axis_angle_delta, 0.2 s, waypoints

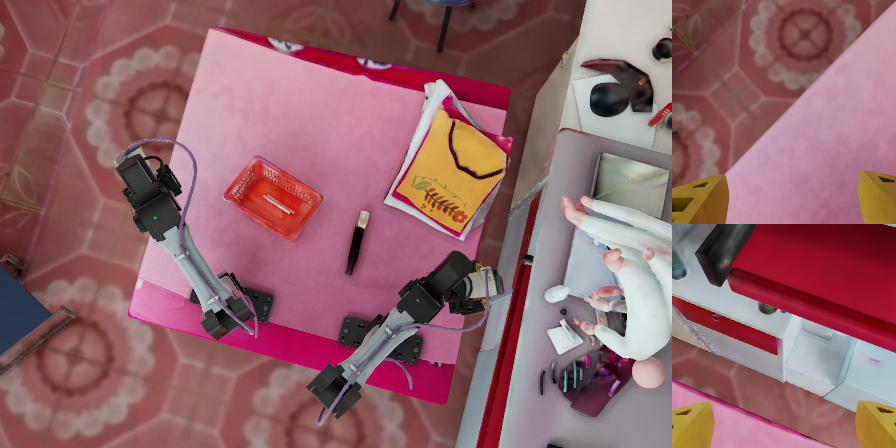R 167 -371 181, 30 -70 -65, -92 -40 1, 59. L 178 390 286, 36 40 -85, 75 -66 0, 54. Camera -100 -104 1957, 18 5 -98, 27 -96 0

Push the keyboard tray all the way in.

right position: 0.0 0.0 -0.2; rotation: 0.06 0.97 0.23 0.4; gripper: 6.0
left rotation: 0.57 -0.41 -0.71 0.1; gripper: 5.5
